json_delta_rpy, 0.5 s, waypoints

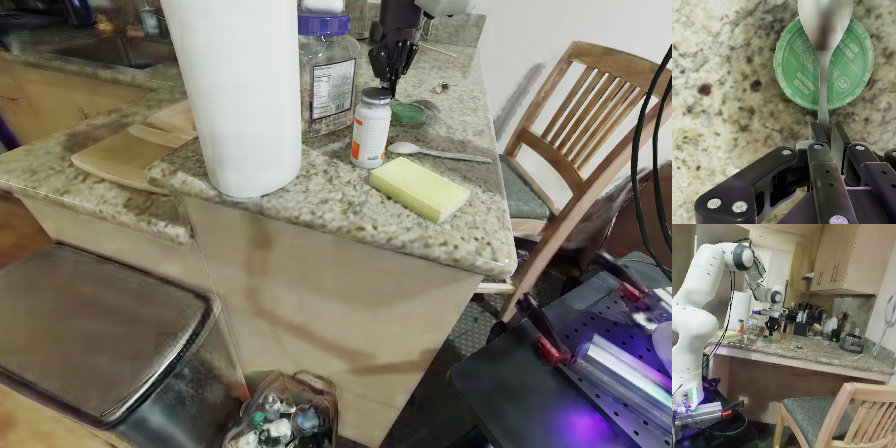R 608 168 36, -1 0 -100, -31 95 0, 11. Camera 100 571 238, 64 -38 -66, -47 -88 6

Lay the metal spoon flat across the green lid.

{"arm": {"position": {"x": -2.5, "y": -3.8, "z": 14.7}, "rotation": {"roll": -0.3, "pitch": -0.6, "yaw": 0.1}, "grip": 0.00}}
